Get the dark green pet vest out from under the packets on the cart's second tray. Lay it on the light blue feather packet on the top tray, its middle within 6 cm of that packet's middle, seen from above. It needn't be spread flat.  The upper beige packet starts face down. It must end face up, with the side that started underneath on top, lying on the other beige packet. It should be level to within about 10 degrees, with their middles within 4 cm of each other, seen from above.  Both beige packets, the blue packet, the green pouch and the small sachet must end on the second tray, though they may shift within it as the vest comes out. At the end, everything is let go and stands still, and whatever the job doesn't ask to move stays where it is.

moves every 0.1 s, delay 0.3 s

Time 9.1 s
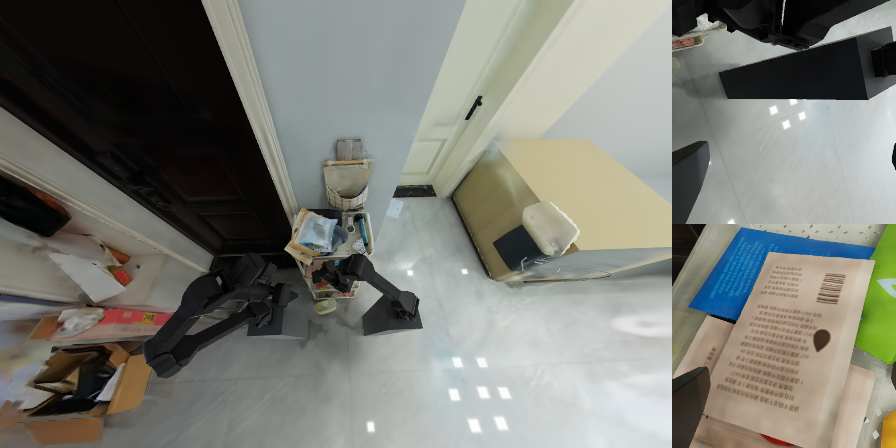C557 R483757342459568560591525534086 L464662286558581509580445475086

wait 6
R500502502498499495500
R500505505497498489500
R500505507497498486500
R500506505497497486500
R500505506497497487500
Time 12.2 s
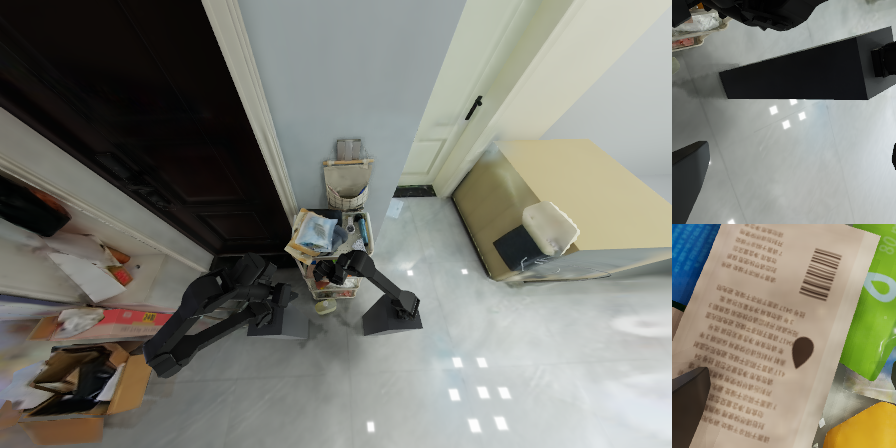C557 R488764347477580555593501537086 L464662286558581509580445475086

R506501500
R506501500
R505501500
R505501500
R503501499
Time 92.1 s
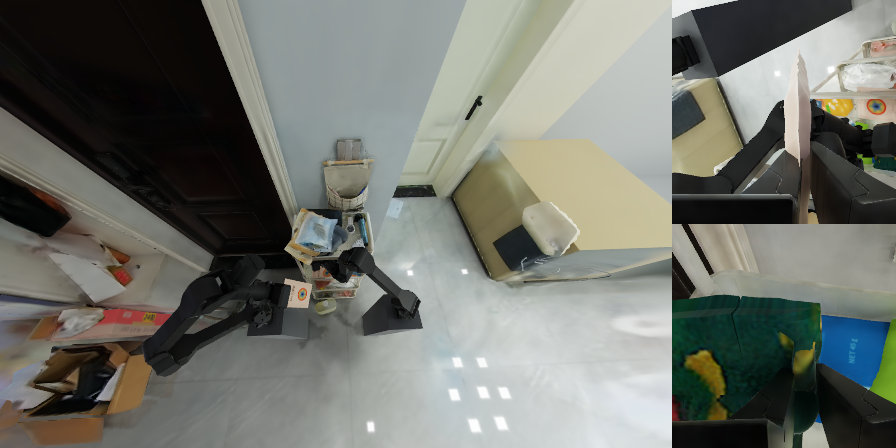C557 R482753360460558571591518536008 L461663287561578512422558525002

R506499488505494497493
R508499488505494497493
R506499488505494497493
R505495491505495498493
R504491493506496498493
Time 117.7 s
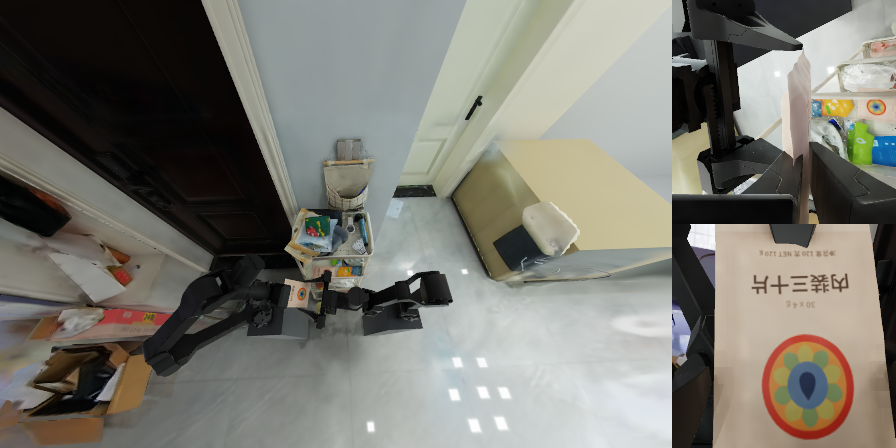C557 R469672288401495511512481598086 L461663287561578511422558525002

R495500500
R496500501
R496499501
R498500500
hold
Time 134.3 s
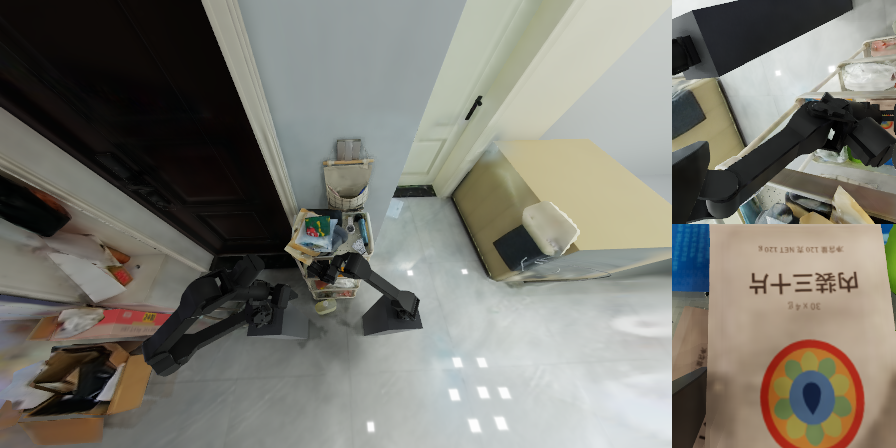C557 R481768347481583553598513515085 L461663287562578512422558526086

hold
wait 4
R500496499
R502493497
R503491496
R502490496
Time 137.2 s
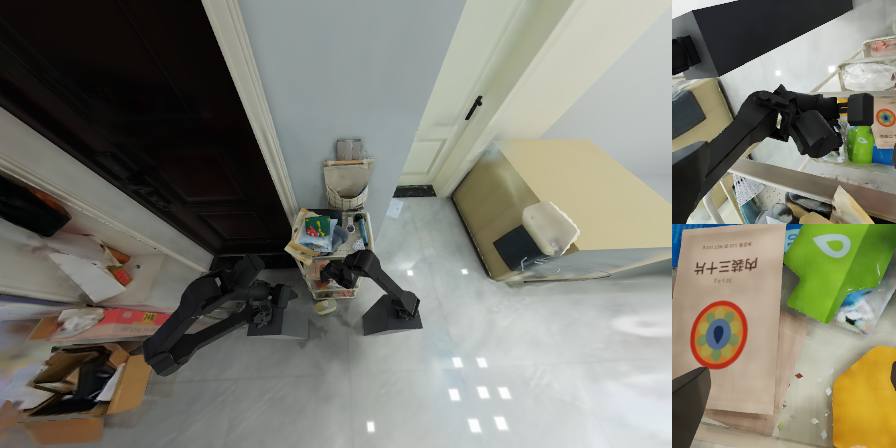C557 R497760340473581552596517523086 L461663287562578512422558526086

R504499501
R504499500
R504499500
R502498500
R503499500
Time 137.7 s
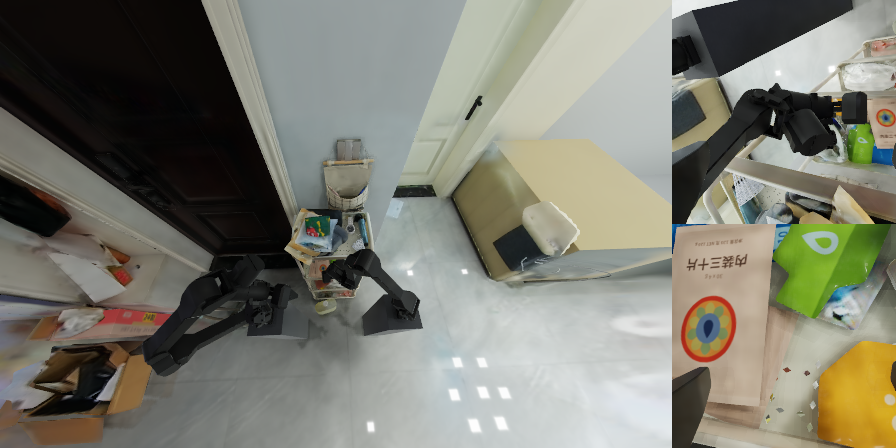C557 R500760339472581552595518524086 L461663287562578512422558526086

R504499500501499501500
R503498501
R503499500
R504499500
R504499500
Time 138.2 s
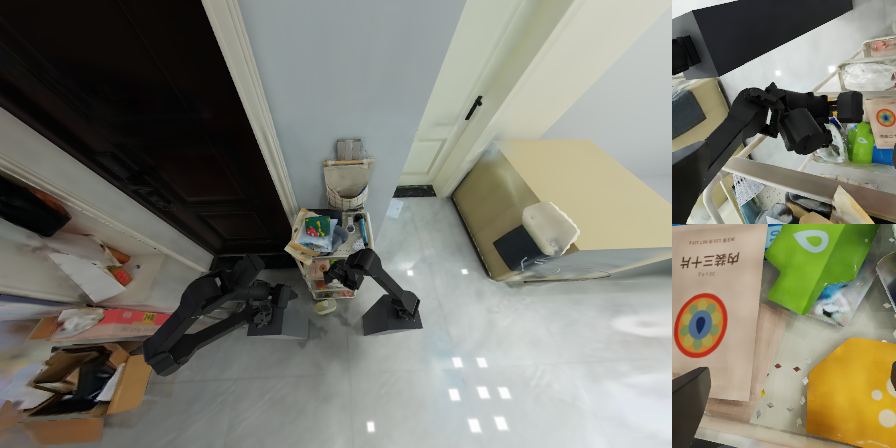C557 R502759339470580552595519525086 L461663287562578512422558526086

R503499500
R501498501
hold
hold
hold
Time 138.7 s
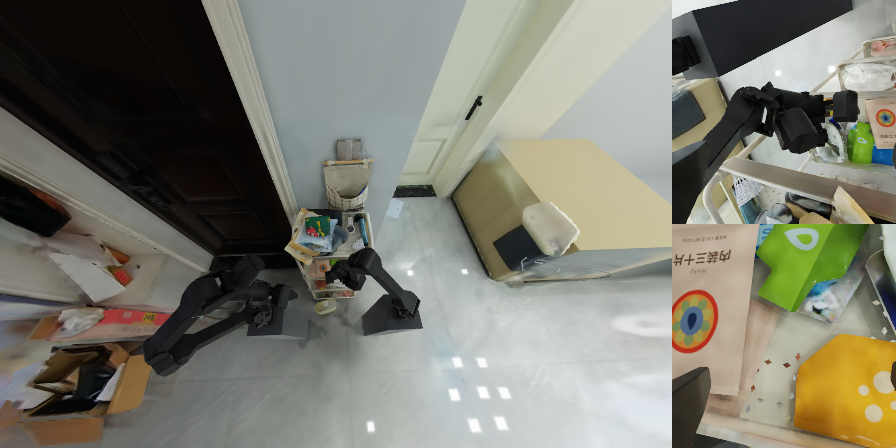C557 R504759339470580552595519525086 L461663287562578512422558526086

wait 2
R499505502496498501500
R497510505492497501500
R497509504493498501500
R496509504493497501500
R497512505491497501500
R497509504493498501500
R498505500497499500500
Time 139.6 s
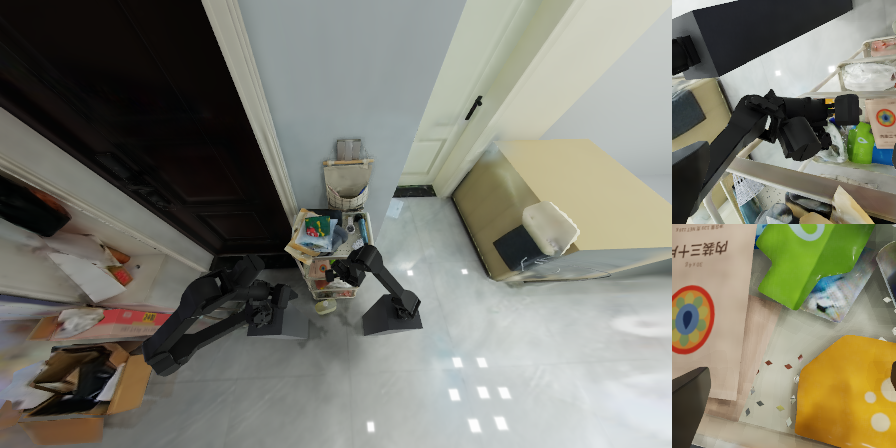C557 R503762340468584544594522526086 L461663287562578512422558526086

R498504500
R499505500
R499506500
R499505500
R500505500
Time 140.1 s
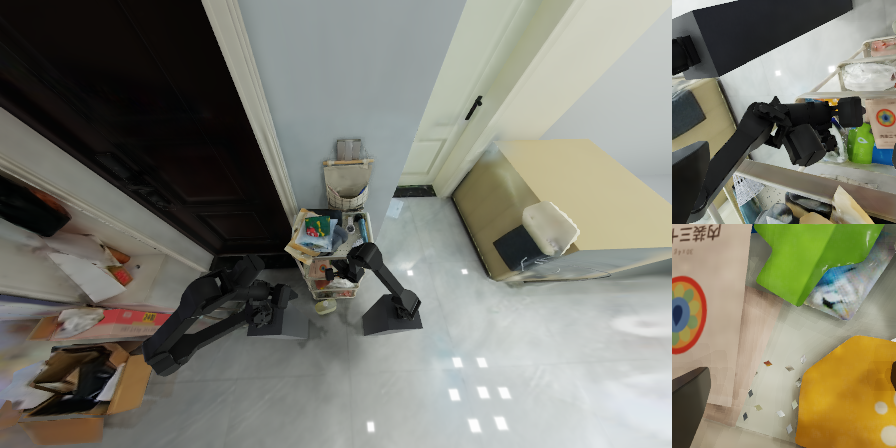C557 R502766341467587537593525527086 L461663287562578512422558526086

R500504499
R500503500
R497502500
R494501499
R493501499
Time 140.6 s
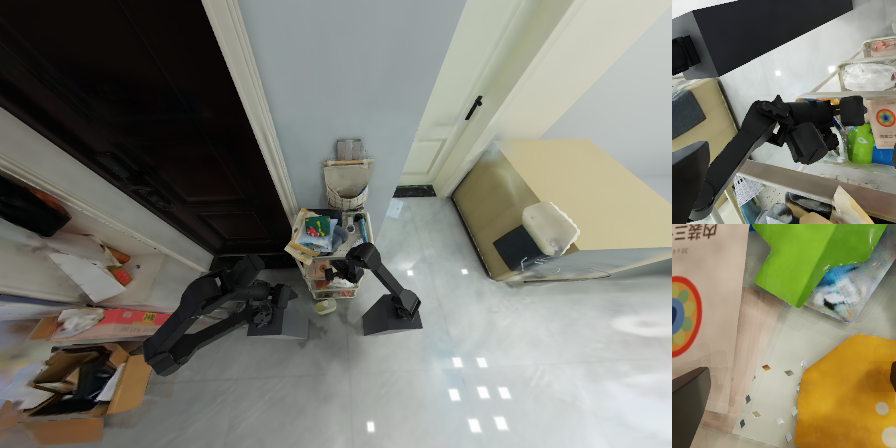C557 R502767342466586538593525527086 L461663287562578512422558526086

R493500499
R492501499
R492501499
R495498499
R499495499
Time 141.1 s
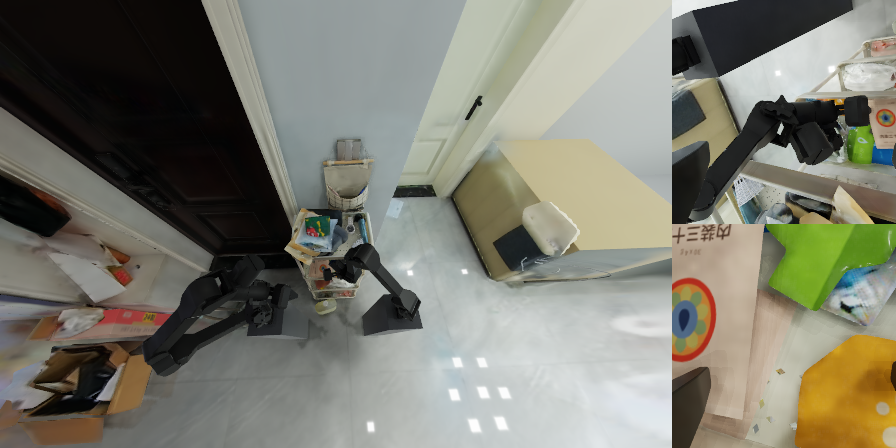C557 R499767342467586538593524527086 L461663287562578512422558526086

R501493499
R500493500
R498491497503500500500
R497489493506501500500
R498491493506501500500
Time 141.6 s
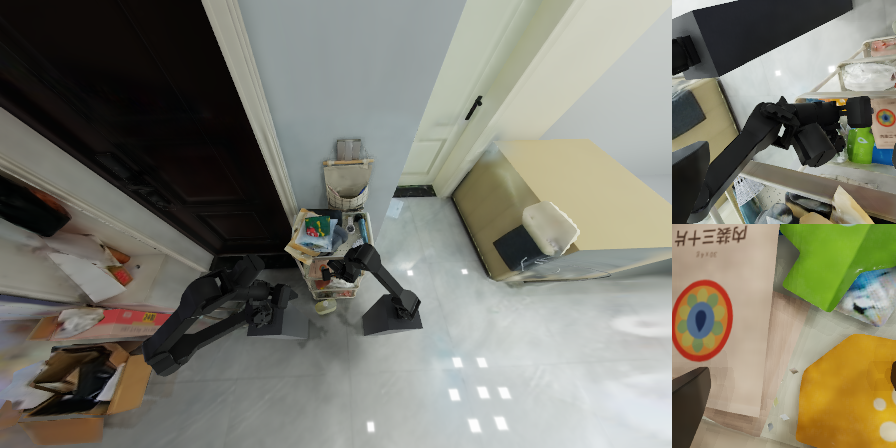C557 R498765341467587537593524527086 L461663287562578512422558526086

R496491494507501501500
R497490494508501500500
R498492494506501500500
R499496498
hold
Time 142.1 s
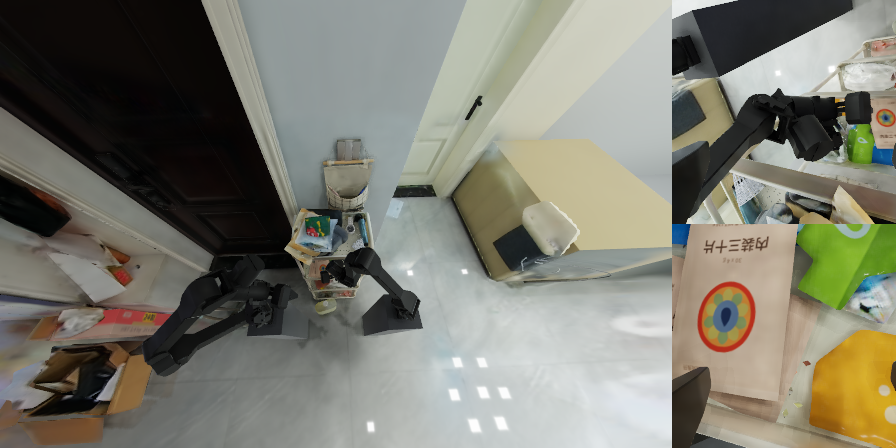C557 R496761338467583545593522529086 L461663287562578512422558526086

hold
hold
R496494492501498501500
R488480470503493505500
R482465447504488509500
R484458434504486512500
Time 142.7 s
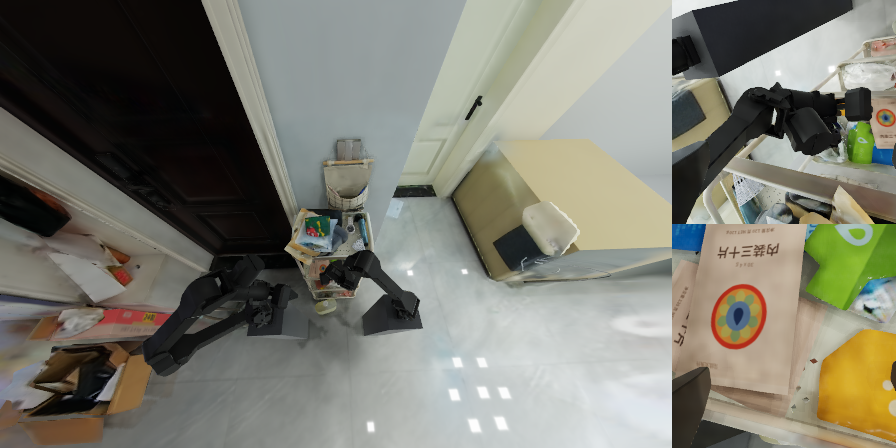C557 R496759337467581549593521529086 L461663287562578512422558526086

R491462437503487512500
R498475457501491508500
R500490482500496503500
R500498497
hold
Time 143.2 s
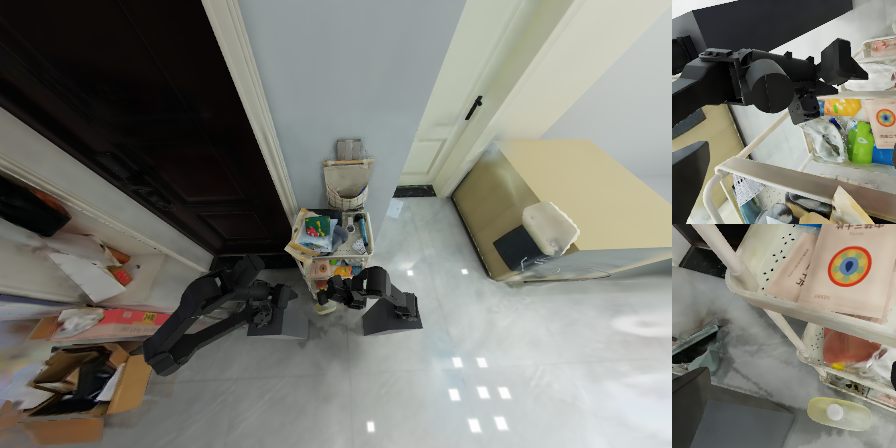C557 R490743312445571545581533548086 L461663287562578512422558526086

hold
hold
hold
hold
hold
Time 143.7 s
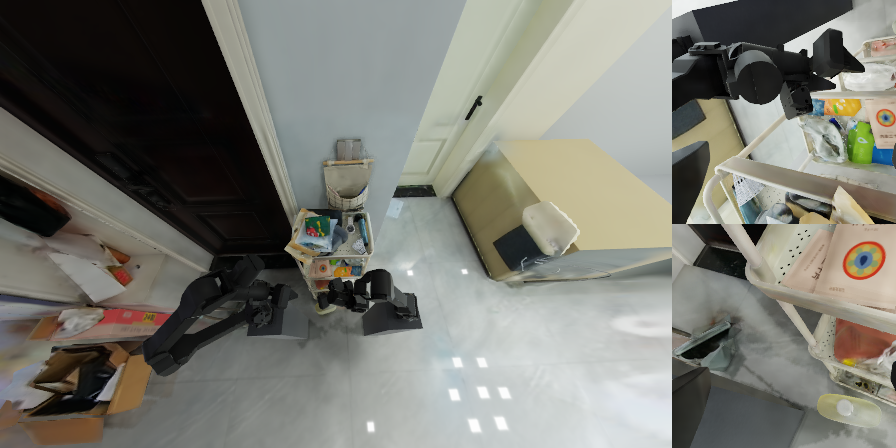C557 R490741309443570544580534549086 L461663287562578512422558526086

hold
hold
hold
hold
hold
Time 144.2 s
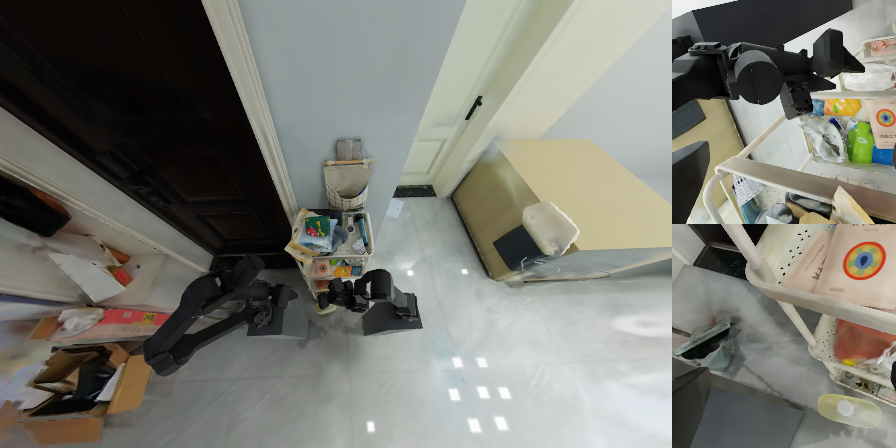C557 R490741309443570544580534549086 L461663287562578512422558526086

hold
hold
hold
hold
hold
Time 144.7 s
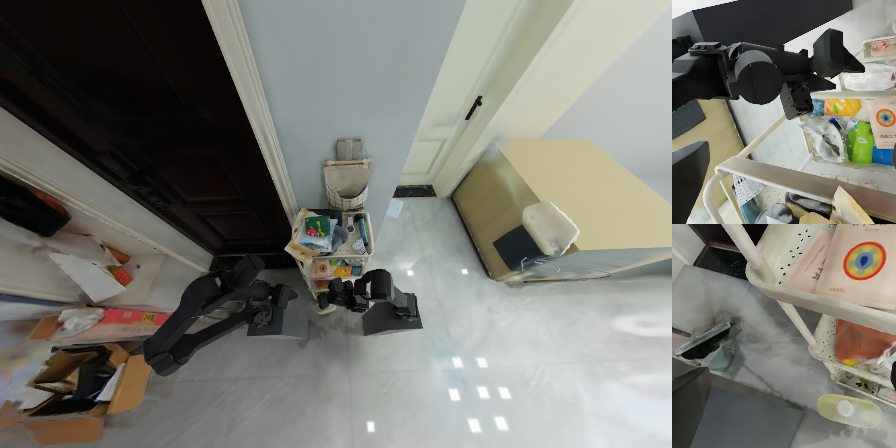C557 R490741309443570544580534549086 L461663287562578512422558526086

done
